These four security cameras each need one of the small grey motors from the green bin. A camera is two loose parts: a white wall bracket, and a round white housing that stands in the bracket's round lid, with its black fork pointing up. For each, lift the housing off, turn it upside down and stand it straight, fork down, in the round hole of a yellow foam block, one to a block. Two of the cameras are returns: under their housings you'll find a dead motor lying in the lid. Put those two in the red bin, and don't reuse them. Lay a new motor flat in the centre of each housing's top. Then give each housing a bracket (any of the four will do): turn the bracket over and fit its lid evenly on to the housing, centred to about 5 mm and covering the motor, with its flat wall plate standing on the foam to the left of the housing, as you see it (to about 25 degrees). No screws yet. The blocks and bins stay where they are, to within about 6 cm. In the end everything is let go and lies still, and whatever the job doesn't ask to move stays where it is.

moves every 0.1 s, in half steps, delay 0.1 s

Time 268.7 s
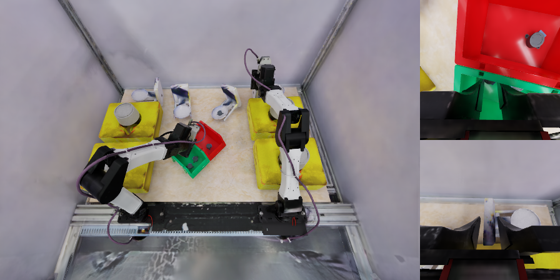C561 R559684446501542591600496501033 L462710353521583552586510450029

R500498500500500500477 L500500500500500500472
R500498500500500500476 L500500500500500500472
R500498500500500500476
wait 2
L501472502502500499490
L501444504504500499490
R500458500503500501490 L497424499
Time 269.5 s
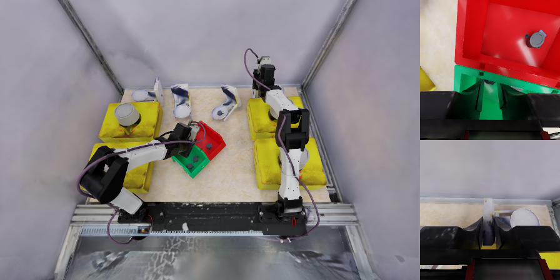C561 R559684446501542591600496500024 L462710353520583552586510450029

R500420500 L497404499505500496490
R501394502 L496374500509500494490
R500372504504500500490 L491356495507500495490
R497336493512500508490 L491348510502502499490
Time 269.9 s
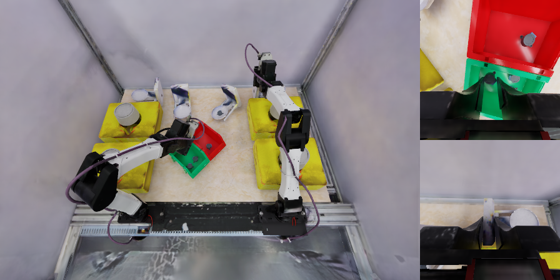C561 R559677446501544590600496501024 L462699352521583552586510450029

R495314476513498516490 L491350525496504501490
R483334451511494532490 L471362550493500503490
R473342431508490546490 L447380562487498505490
R460336417511486556490 L412410565483492507490
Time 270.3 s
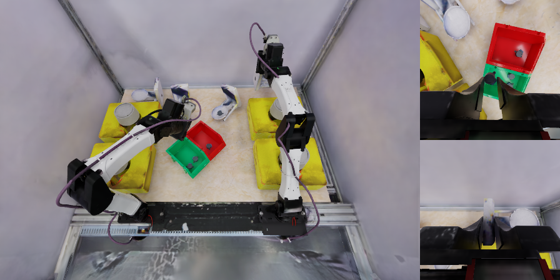C561 R558656444497540592600504501024 L460675360521580557588510453029

R447316409517482564490 L392426565480490504490
R428306406523476568490 L373440559483488500490
R413308406524470572490 L366446558483486496490
R393332400516462573490 L358456550487486494490
